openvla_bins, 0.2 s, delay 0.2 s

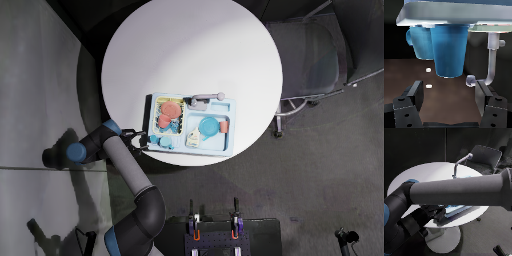R -208 53 1317, 97 -25 4, -25 -96 15, 51. Camera 1475, 0 -15 -99

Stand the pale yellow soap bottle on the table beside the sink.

137 129 125 135 124 139 153
